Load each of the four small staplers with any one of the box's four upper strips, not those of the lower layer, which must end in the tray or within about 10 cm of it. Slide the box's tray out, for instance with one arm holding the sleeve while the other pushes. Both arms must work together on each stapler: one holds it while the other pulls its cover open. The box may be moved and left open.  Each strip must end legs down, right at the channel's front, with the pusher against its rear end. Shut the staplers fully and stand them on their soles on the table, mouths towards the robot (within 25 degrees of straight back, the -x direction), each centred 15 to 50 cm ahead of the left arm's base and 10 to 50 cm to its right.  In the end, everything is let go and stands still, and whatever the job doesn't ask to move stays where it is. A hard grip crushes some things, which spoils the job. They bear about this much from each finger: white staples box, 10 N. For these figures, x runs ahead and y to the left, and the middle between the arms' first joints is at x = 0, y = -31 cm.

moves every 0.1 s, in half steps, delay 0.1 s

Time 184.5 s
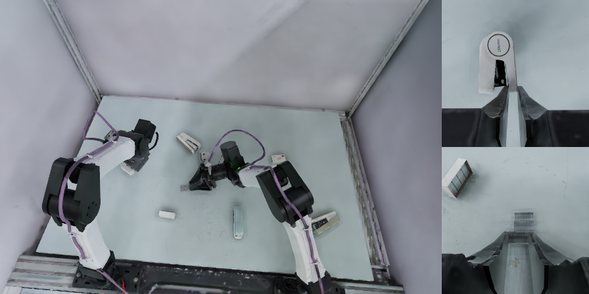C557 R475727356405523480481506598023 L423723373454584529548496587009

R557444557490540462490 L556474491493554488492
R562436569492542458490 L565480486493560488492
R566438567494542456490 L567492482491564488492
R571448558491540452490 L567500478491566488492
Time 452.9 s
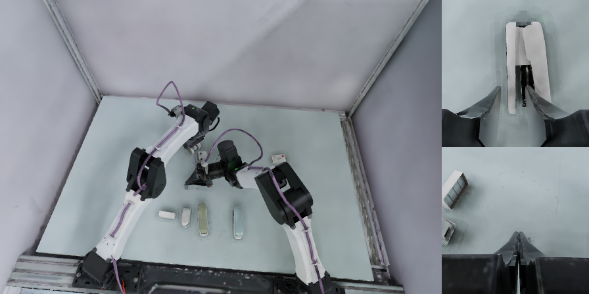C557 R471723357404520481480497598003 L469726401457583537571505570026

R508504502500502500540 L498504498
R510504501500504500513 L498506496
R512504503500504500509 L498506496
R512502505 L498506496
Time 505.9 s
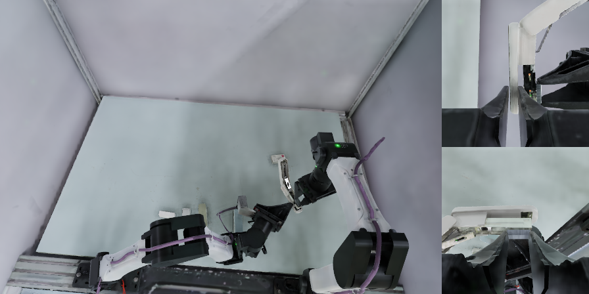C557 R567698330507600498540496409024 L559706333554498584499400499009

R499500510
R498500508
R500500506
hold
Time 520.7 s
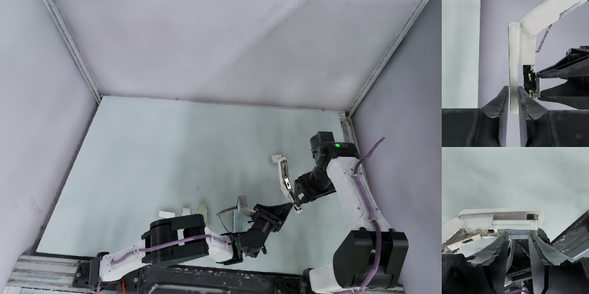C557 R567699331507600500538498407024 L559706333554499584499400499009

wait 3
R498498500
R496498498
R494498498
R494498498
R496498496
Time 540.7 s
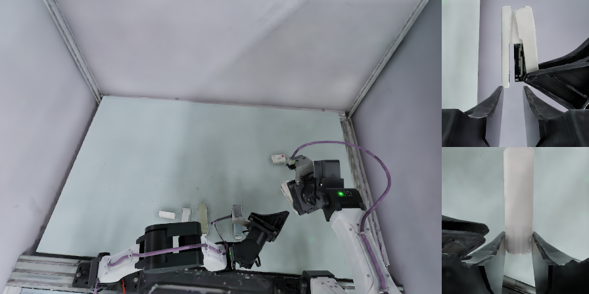C557 R565700330482587546591497541028 L554705325554499584499400499021

hold
hold
hold
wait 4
L493490490500502500500
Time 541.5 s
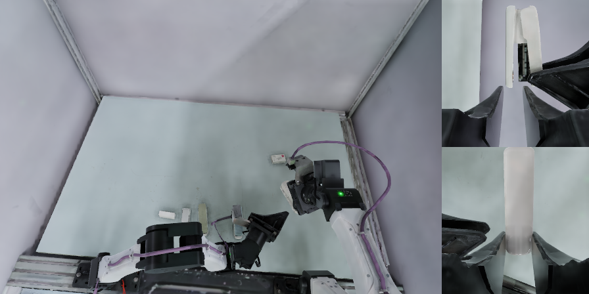C557 R565700330482587546591497541028 L554706325554499584499400499021

L487484479500504500500
L467478474500504506539
L452462471500506506539
R498494496496506500490 L433442482500502508528
R498488492494514500490 L422434496501500510500
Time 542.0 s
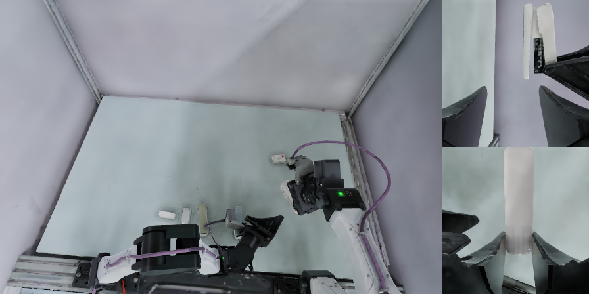C557 R565700330482587546591497541028 L548710321556504583507400500058

R497488490494516500490 L434450502501498510500
R489502485492520498490 L432466508499496516500
R481516481490524499490 L429480512499496520500
R477522481490526497490 L415488517499494524500
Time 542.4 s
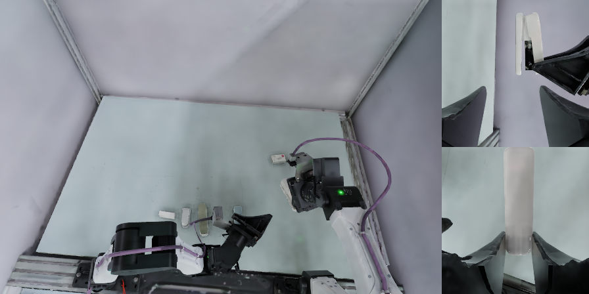C557 R563697331482586547593499537028 L537705320556508583514401501059

R471532478492528496490 L407478525499492522500
R467542476492528494490 L405476529499490522500
R463552474492528494490 L405478529499490524500
R456556472494528494490 L403482527497490524500
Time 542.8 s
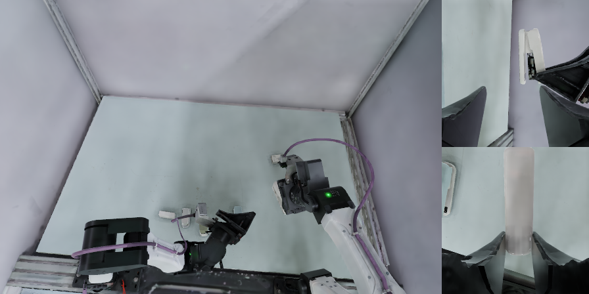C557 R555700329485588545595501531028 L524703322552515584524403503059

R454558472498526494490 L403486527497490524500
R450560473500526494490 L401490527497488526500
R454562472502524492490 L401492525497488526500
R459560476502522492490 L399496523496488528500
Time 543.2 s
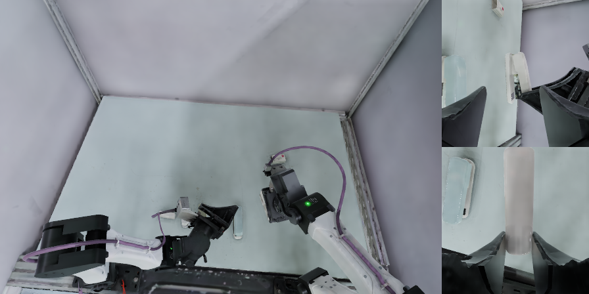C557 R545706324486589544596502527028 L510699325546521586532405506059

R465558480504522492490 L399500523496488530500
R475554483506520492490 L397504522496486532500
R483550487508518492490 L397510520494486534500
R493544490508516492490 L403516517494488534500
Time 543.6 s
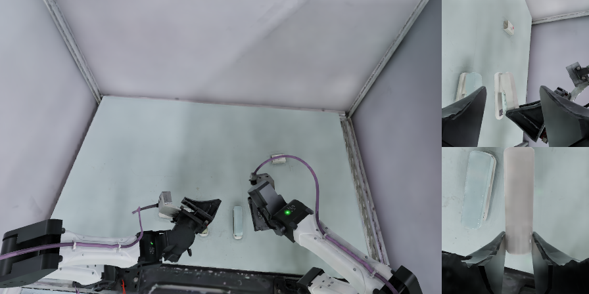C557 R535713320488589544597502524028 L496696328539526588539408509059

R500542492507514490490 L399514519494486534500
R506540492505512490490 L395512518494484532500
R510538491505510490490 L407512515494486530500
R516536493503508488490 L405506515494484528500
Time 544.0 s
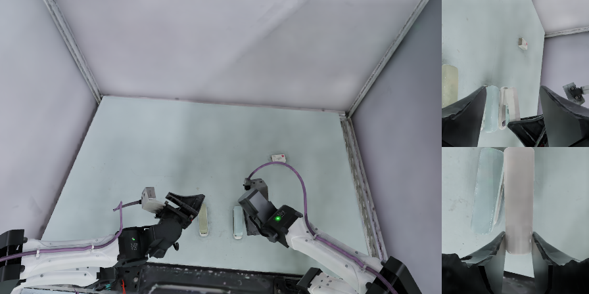C557 R531717318488588545598502522028 L483694331530531590546412514059

R520536495503506488490 L403504517492482528500
R520534495503506488490 L409498517493482524500
R524536495503506488490 L415488519493482520500
R524532495503504488490 L429482516495484516500
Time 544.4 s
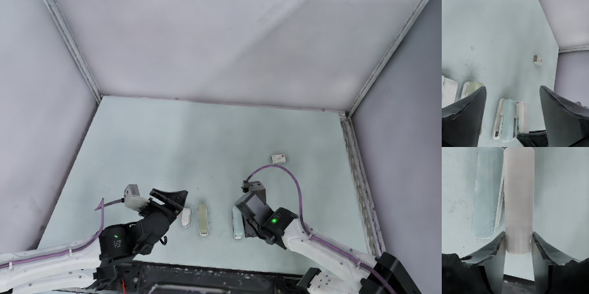C557 R530720317489588545598502521028 L470694333519536592552417522059

R526530497503504488490 L441478515495484514500
R526528497503504488490 L451478513497488512500
R526526497503504486490 L462480510499490510500
R528526495503504486490 L466478510498490508500
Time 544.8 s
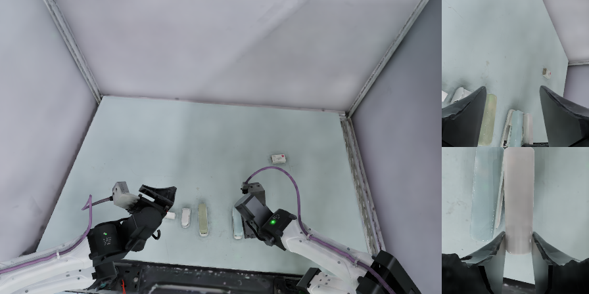C557 R530722317489588545598502521028 L461693335510539592554421528059

R528526495503504486490 L472476509500492506500
R530526494503506486490 L473472511500492504500
R530526494501506486490 L473472511502492502500
R530526494501506486490 L474472509502492502500
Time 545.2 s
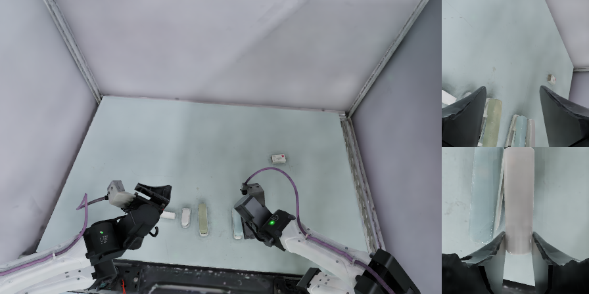C557 R530723317489588545598501521028 L458692336505540591555423531059

R530526494501506486490 L478472509502492502500
R530524494503506488490 L482474509502494502500
R532524492501506486490 L486476509
R532524492501504486490 L488476507
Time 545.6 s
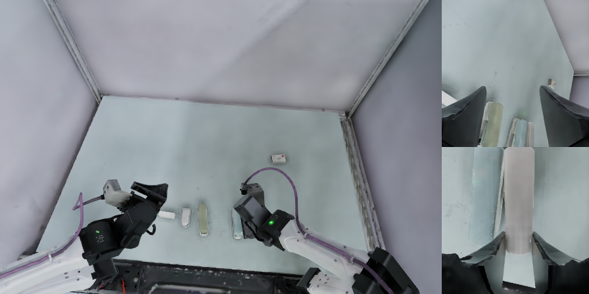C557 R529723317489588546598502521028 L455691336503541591555423532059

R534522490501504486490 L492478506
R534522490501504486490 L492478506
R531522488499504486490 L494476506
R531520488497504486490 L494480506
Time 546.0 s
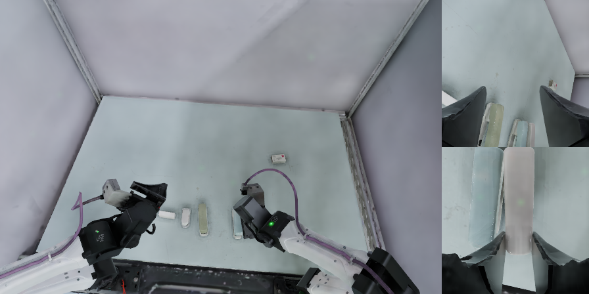C557 R530724318489587548598501521028 L455691336502541591555423533059

R529518486495504486490 L496486504
R514504493498502494490 L496494502
R506500498
R504500498
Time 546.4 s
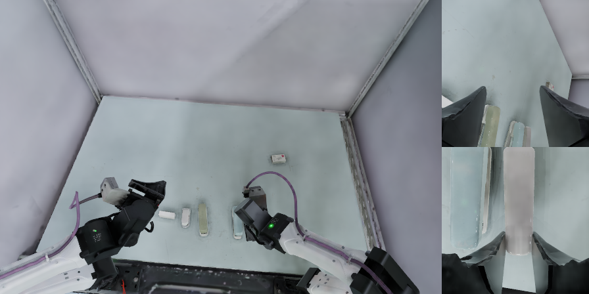C557 R533726317494588547598496519028 L454689337502539592554423532059

R504500498
R504498498
R502500498
R502498496
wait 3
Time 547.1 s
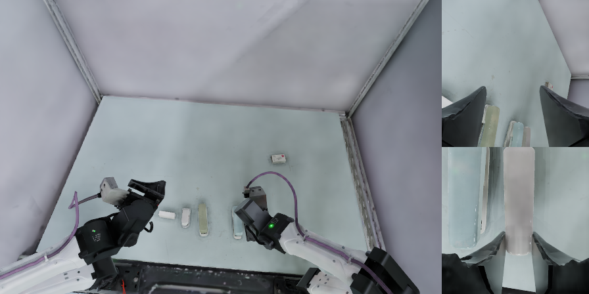C557 R533726316495588547598496519028 L454688337502539592554422532059

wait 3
R496502502
R494502502
R496504502
R496508500
R496508500
R496508500
R496508500
R496508500
R496508500
R496508500
R498508502
R498508500
R498506500
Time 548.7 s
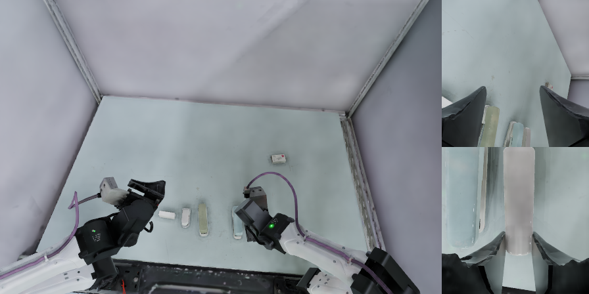C557 R534726316495588547598495519028 L454688337502539592554422532059

R496504500
R496502500
hold
hold
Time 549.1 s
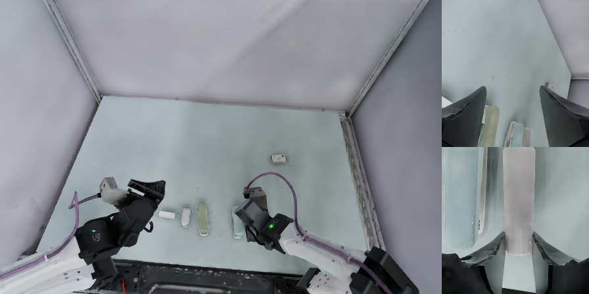C557 R534727316495588547598495519028 L454688337502539592554422532059

hold
R498500500498500500519
R498500500498500500519
R496500502500500500517
R490490505
